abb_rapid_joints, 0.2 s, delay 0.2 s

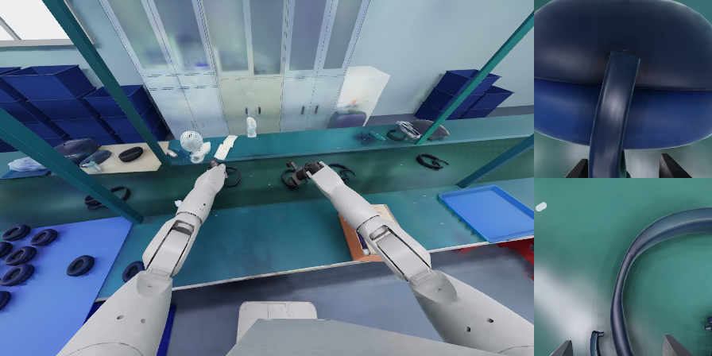R joints -38 -20 40 62 -6 -42 39, 751 -78 73, 36 45 -82, 76 -64 -1, 45. L joints 39 22 -27 -47 67 38 -42, 795 388 32, 44 28 -85, 48 -88 -4, 35. Torso joints -240. Base. Camera 160 62 775, 65 1 -76, 0 -100 -1
T_ROB_R: MoveAbsJ [-37.9,-19.9,40.1,61.8,-6.2,-42.1,39.1], vmax, fine, tool0;
T_ROB_R: g_MoveTo 44.8;
T_ROB_L: MoveAbsJ [38.6,21.6,-27.2,-46.7,66.7,38.4,-41.9], vmax, fine, tool0;
T_ROB_L: g_MoveTo 35.0;
Set_torso [-240.0];
Set_base [0.0,0.0,0.0];

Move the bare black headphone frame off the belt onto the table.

T_ROB_R: MoveAbsJ [-38.0,-19.5,40.0,60.8,-6.0,-41.8,38.2], vmax, fine, tool0;
T_ROB_R: g_MoveTo 44.5;
T_ROB_L: MoveAbsJ [32.8,23.3,-21.6,-62.8,72.2,44.2,-53.5], vmax, fine, tool0;
T_ROB_L: g_MoveTo 35.7;
